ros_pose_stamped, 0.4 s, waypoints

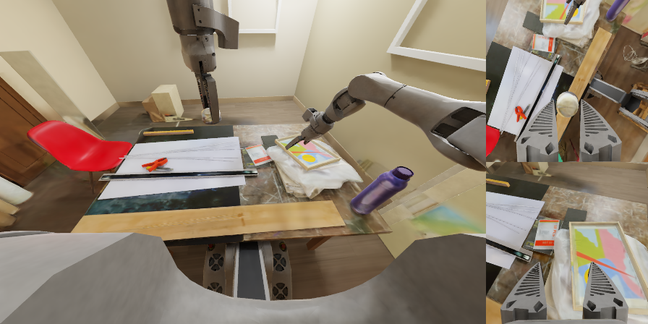R 519 -274 207, 38 21 -90, 40 -92 -4, 119. L 292 125 511, 0 0 -100, -87 -50 0, 61. Base. Head 0 45. Camera -113 26 708, 70 0 -71, 1 -100 0
right_pose: {position: {x: 0.5187, y: -0.2744, z: 0.2070}, orientation: {x: -0.956, y: -0.193, z: -0.213, w: 0.065}}
right_gripper: {position: 0.1187}
left_pose: {position: {x: 0.2920, y: 0.1254, z: 0.5108}, orientation: {x: 0.865, y: -0.501, z: 0.001, w: 0.001}}
left_gripper: {position: 0.0611}
base: {forward: 0.0000, left: 0.0000, turn_left: 0.000}
head: {pan: 0.000, tilt: 0.784}

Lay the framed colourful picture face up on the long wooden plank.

right_pose: {position: {x: 0.5235, y: -0.2914, z: 0.2101}, orientation: {x: -0.958, y: -0.191, z: -0.209, w: 0.053}}
right_gripper: {position: 0.1196}
left_pose: {position: {x: 0.2919, y: 0.1258, z: 0.5106}, orientation: {x: 0.866, y: -0.500, z: 0.000, w: 0.001}}
left_gripper: {position: 0.0202}
head: {pan: 0.000, tilt: 0.783}
